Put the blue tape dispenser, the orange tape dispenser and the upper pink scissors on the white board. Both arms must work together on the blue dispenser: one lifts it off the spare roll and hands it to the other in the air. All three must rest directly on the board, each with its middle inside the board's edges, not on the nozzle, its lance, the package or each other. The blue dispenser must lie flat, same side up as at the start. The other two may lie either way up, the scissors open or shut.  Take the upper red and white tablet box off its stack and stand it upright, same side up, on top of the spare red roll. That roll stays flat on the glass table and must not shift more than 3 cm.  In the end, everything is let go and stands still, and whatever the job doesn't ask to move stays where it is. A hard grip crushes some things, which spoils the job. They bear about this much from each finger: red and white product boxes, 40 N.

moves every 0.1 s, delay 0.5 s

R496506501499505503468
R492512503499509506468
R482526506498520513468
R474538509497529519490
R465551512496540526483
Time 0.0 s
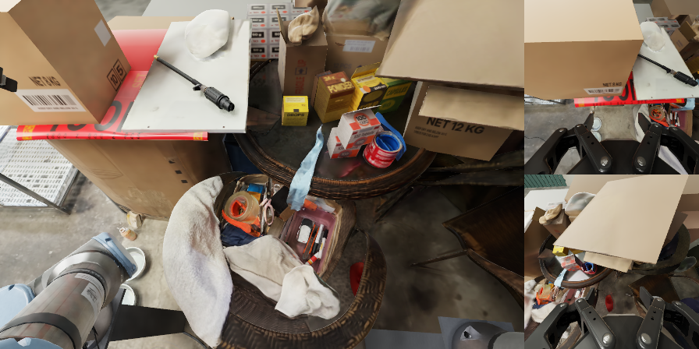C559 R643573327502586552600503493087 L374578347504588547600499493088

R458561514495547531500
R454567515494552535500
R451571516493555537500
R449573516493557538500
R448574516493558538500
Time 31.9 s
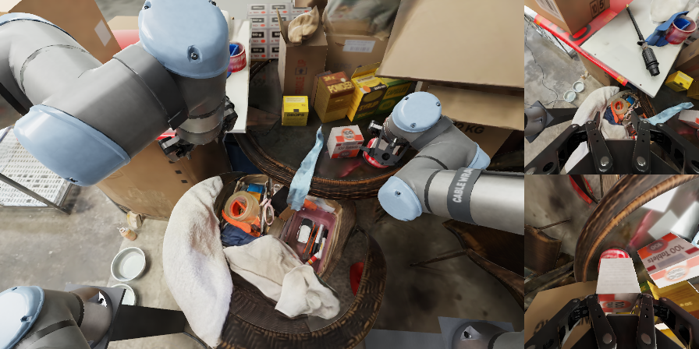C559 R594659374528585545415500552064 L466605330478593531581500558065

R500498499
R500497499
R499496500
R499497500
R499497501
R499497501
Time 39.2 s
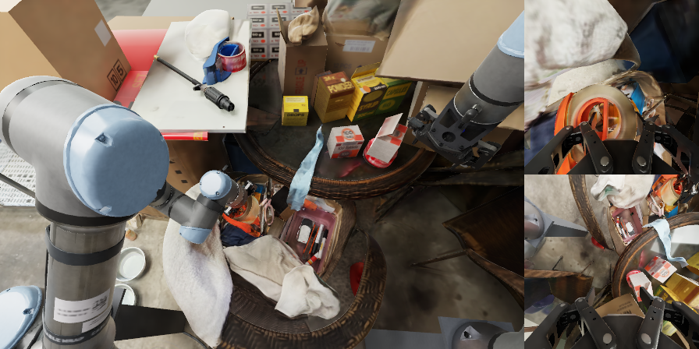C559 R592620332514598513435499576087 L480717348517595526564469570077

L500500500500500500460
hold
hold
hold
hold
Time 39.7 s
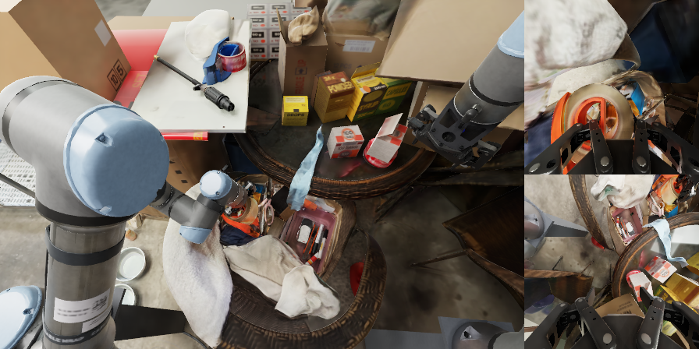C559 R592620332514598513435499576087 L480717348517595526564469570056

L498490498
L496480497
L493466494
L490456492
L489446485500500501490
L488440479500500502490
L488430466500500504490
L489422456500500506490
L488413453500500508490
L487407453500500509490
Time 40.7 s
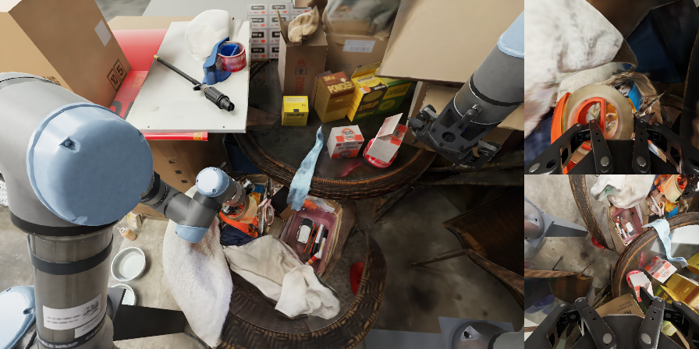C559 R592620332514598513435499576087 L479710347517595526564469570056

L486401464499500509490
L484397475499500509490
L484393486499500509490
L483391492500499509490
L483390496500499509490
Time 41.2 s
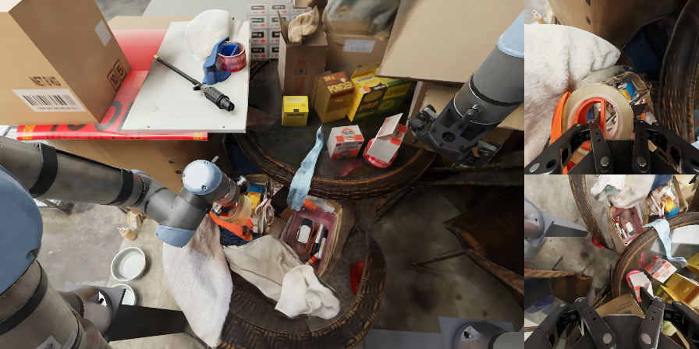C559 R592620332514598513435499576087 L475688338513596526565472570056

L482389498500499510490
L482389499500500510490
L481388500499500510490
L475393510499500510490
L468397519499500510490
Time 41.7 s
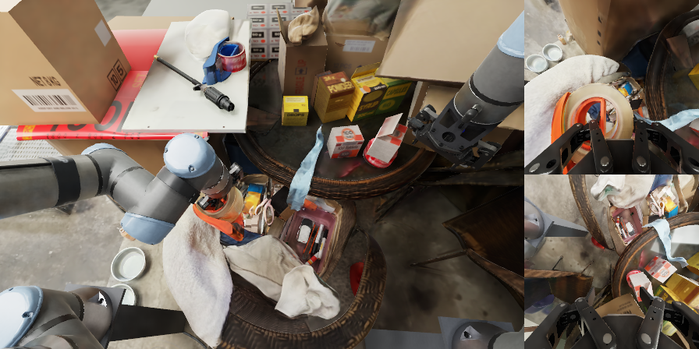C559 R592620332514598513435499576087 L471658331504597525568479571056

L457417538499500511490
L447435555499500511490
L440459569499500511490
L436477578499499510490
L434490584499499510490
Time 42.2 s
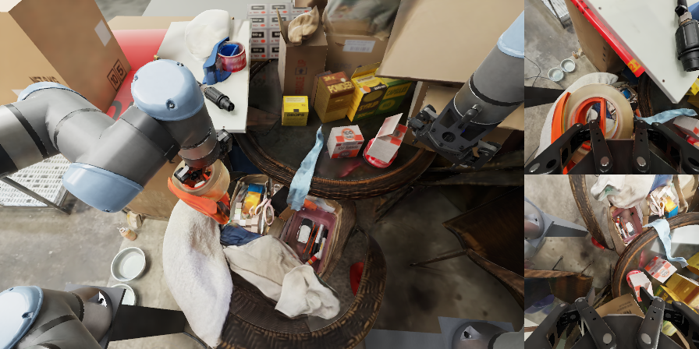C559 R592620332514598513435499576087 L466625331494597524569487571056

L432497587499499510490
L434501586499500509490
L435502584500500509490
L443509575500500508490
L450515566500500507490
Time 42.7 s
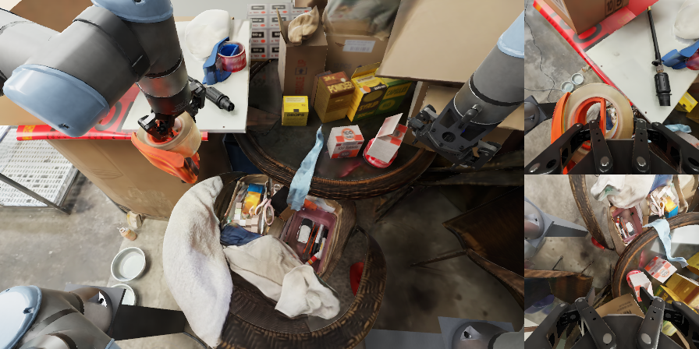C559 R592620332514598513435499576087 L451607347483596523570495571056

L461525553500500505490
L470532542500500503490
L479532530
L486530521
L491522513
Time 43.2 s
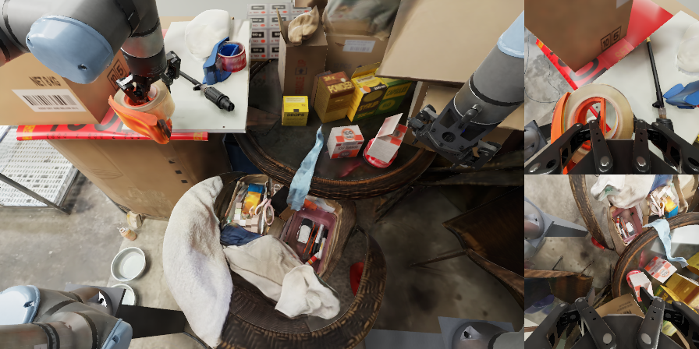C559 R592620332514598513435499576087 L432607372474594522570502572056

L495514507
L497508504
L498505502
L499503501
L499502501
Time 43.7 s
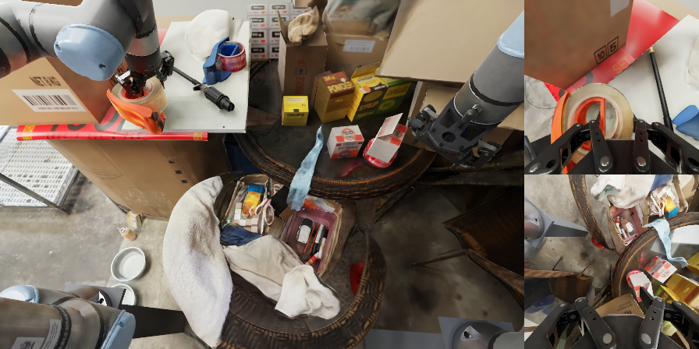C559 R592620332514598513435499576087 L423615384471593523570504571056

hold
hold
hold
hold
hold
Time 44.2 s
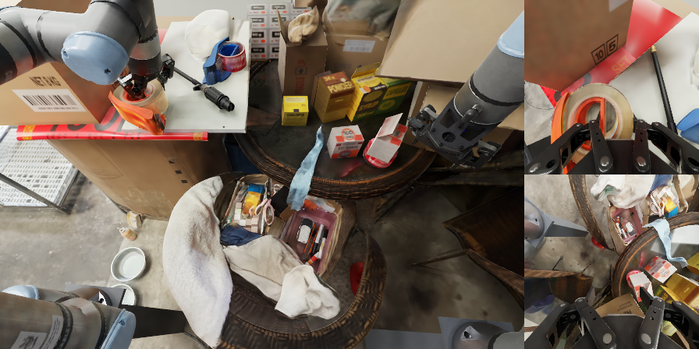C559 R592620332514598513435499576087 L422618386471593523570504571056

L500501499
L500502499
L500503499
L500503500
L500503500
L500503500
L500503500
L500503500
L500504500
L500504500
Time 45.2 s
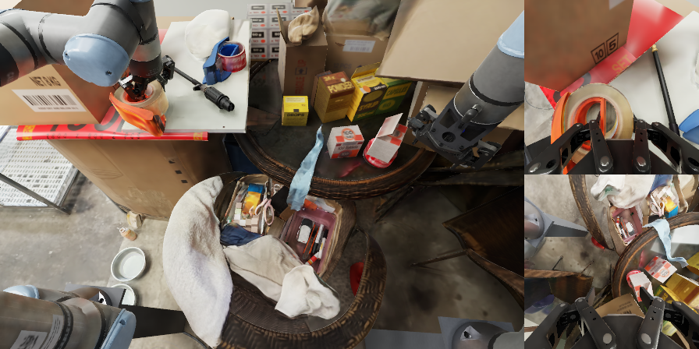C559 R592620332514598513435499576087 L422619386471593522570505572056

L501504500
L501503500
L501503500
L501504500
L500500500
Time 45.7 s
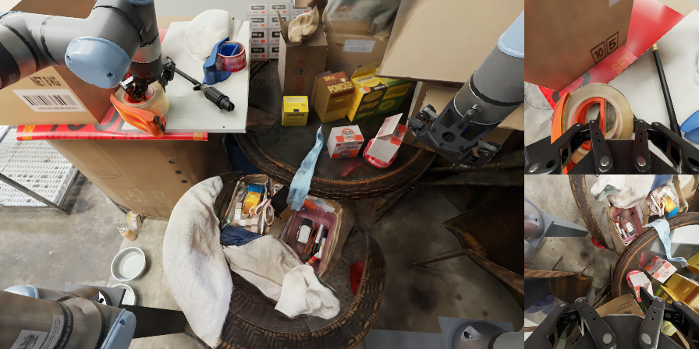C559 R592620332514598513435499576087 L422620386471593522570505572056

hold
L500499500
hold
L500498500500500500521
L500498500500500500521
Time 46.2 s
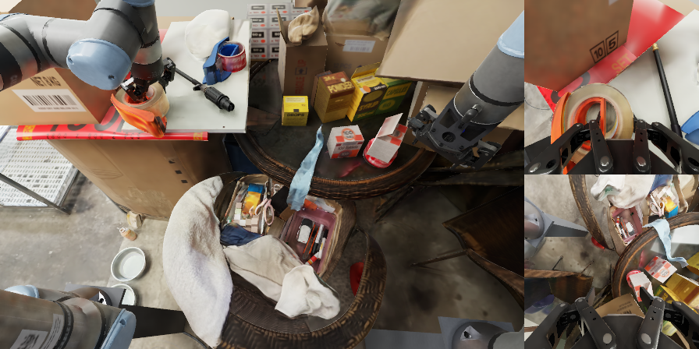C559 R592620332514598513435499576087 L422621386471593523570504572056

L500498500500500500521
L500498500500500500521
L500498500500500500518
hold
L503488497
L507478494
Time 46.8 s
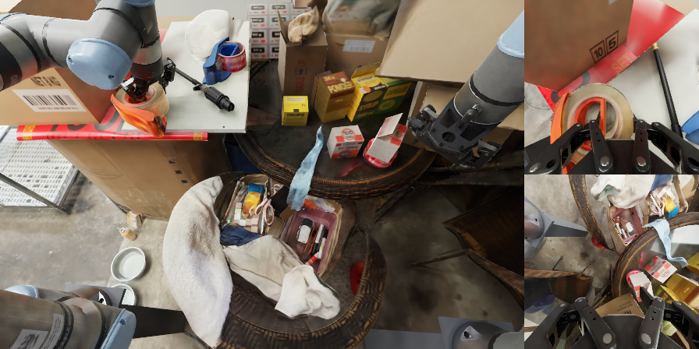C559 R592620332514598513435499576087 L422621386471593522570505572057

L516461485501499499464
L526447476501497499464
L540454458502485494464
L551465443503474490490
L560481429505464486478
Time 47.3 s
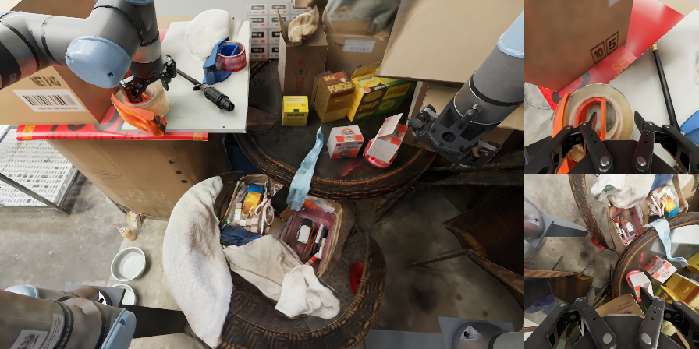C559 R592620332514598513435499576087 L422619386471593522570505571076

L565493421505458484493
L568501416506455483500
L569506413505454483500
L570510413505453482500
L571513414505452482500
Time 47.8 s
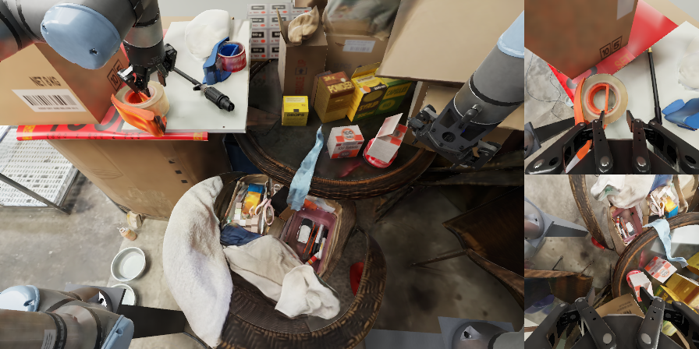C559 R592620332514598513435499576087 L431607377472594521562501578044

L569525422506451481500
L567536430506449481500
L562555446506449481500
L558570460506448480500
L552584476506450481500
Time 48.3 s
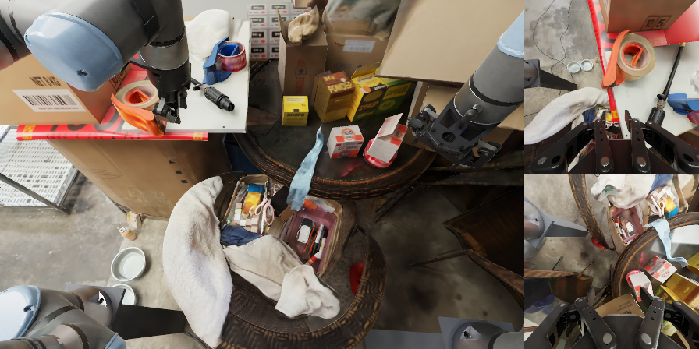C559 R592620332514598513435499576087 L452607353481597516520488597041

L547594487506451481500
L543600495506452481500
L541603499506452481500
L539605501505453482500
L538606503505453482500
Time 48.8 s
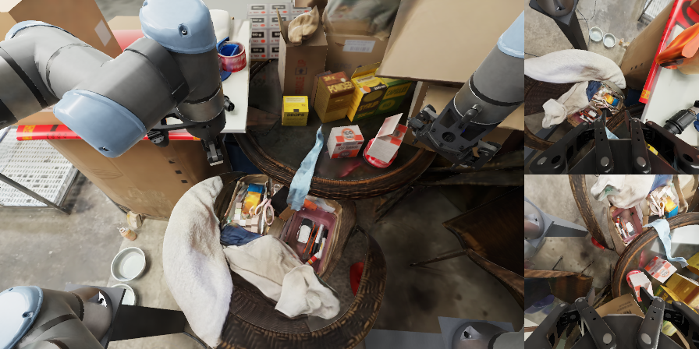C559 R592620332514598513435499576087 L471618334492598516465482592041

L534606508505456483500
L531607512505459484500
L525606520504470488500
L521606526502481492500
L515601531501489496500
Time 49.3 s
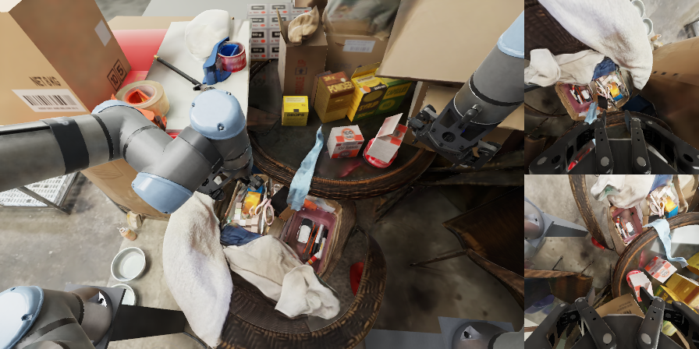C559 R592620332514598513435499576087 L485648333502598521422488562041

L511596534500495498500
L508583534
L506573531
L504557524
L503543518
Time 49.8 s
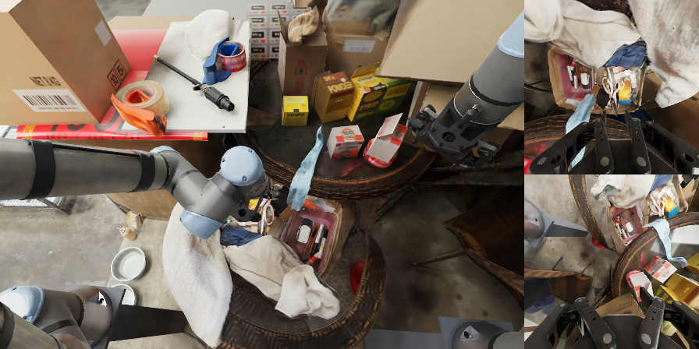C559 R592620332514598513435499576087 L494679338507596528404499529041

L502529511
L501518506
L500510503
L500506501
L500503500
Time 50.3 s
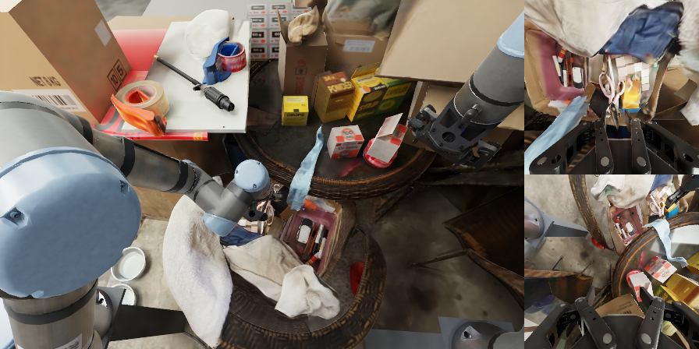C559 R592620332514598513435499576087 L497703348508596528403500526041

L500502500
hold
hold
hold
hold
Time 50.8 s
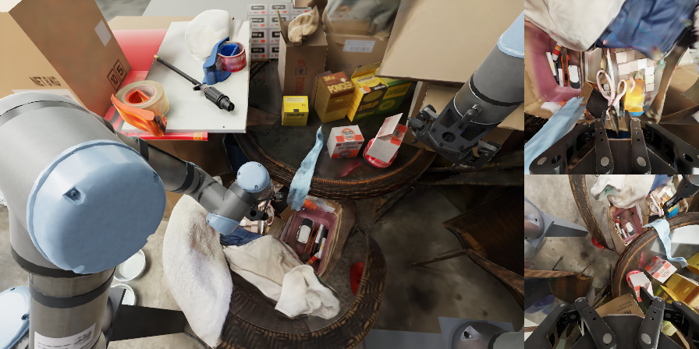C559 R592620332514598513435499576087 L497708350508596528403500526041

L502508502
L505517504
L506524506
L507529508
L506530508
L505531509
L504528508
L503525507
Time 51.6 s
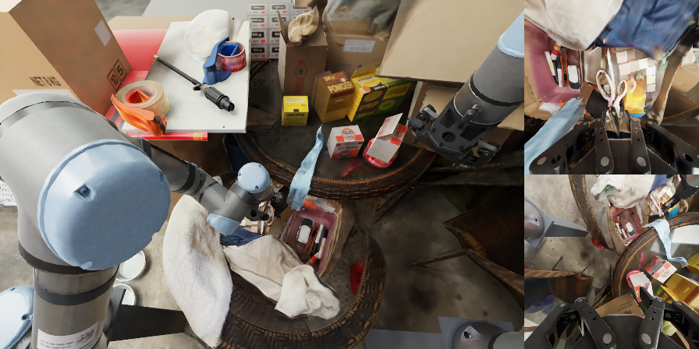C559 R592620332514598513435499576087 L497710350508596528403500526041

L502518505
L501512503
L500507502
L500504501
L499502501
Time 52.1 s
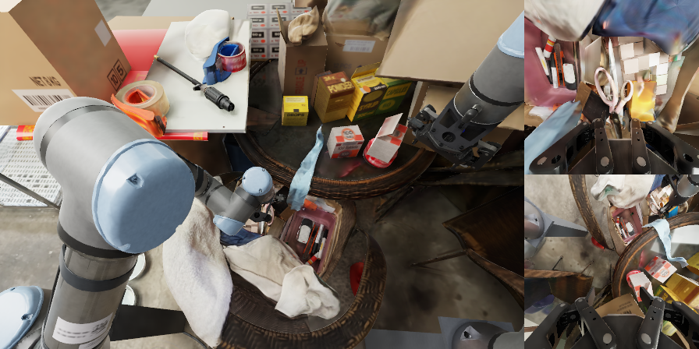C559 R592620332514598513435499576087 L499719353508596528403500526041

hold
hold
hold
hold
L500500500500500501460
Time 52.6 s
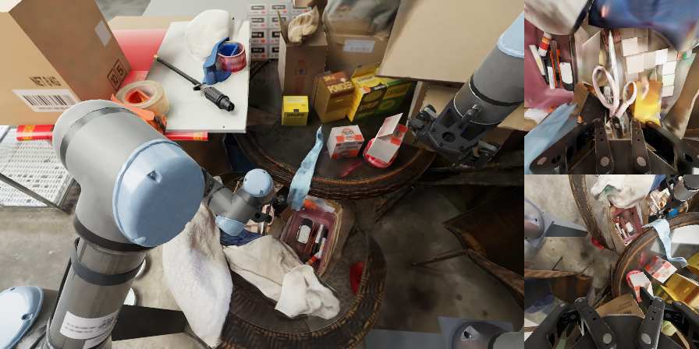C559 R592620332514598513435499576087 L500723354508596528403500526041

L500500500500500501460
L500500500500500501460
hold
L501500499500501500473
L501500499500500500475
L501499499500500500476
L501499499500500500476
